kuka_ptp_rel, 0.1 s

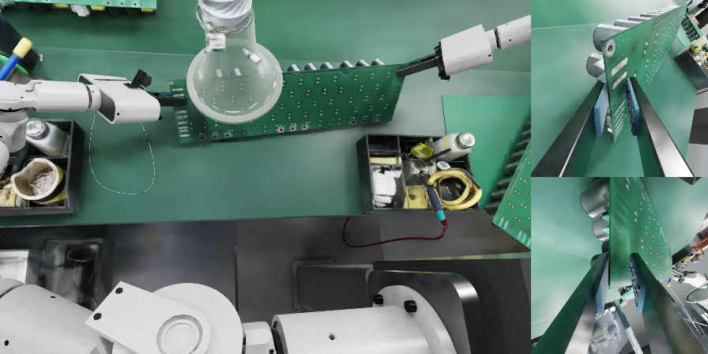R joints -8 83 -19 -40 -30 -53 -40, 544 -111 136, 1 73 -69, -74 47 48, 18. L joints 36 29 -4 -58 23 -59 -105, 460 446 112, 30 -77 -57, -63 -61 48, 17. Camera 94 369 809, 25 -16 -96, -5 -99 15

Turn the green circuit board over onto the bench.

R: PTP_REL {A1 0.03, A2 -0.16, A3 -0.08, A4 -0.40, A5 0.15, A6 0.73, A7 0.51}
R: GRIP(0.0)
L: PTP_REL {A1 0.12, A2 0.19, A3 -0.10, A4 0.41, A5 -0.47, A6 -0.16, A7 -0.02}
L: GRIP(0.0)
